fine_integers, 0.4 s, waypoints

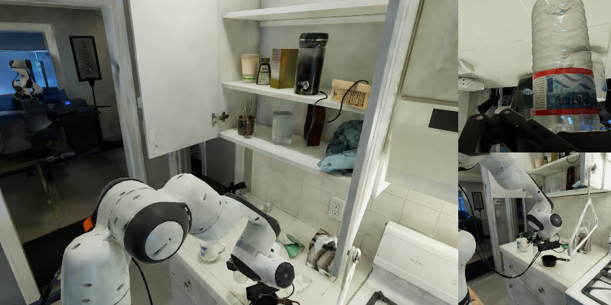R 547 74 117, 39 72 -57, -88 47 0, 88. Camera -82 -394 895, 70 59 -39, 64 -77 0
54747,7389,11696,-11607,19230,5999,8819

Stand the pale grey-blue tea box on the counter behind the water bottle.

54525,6014,13924,-11554,19204,5986,8860
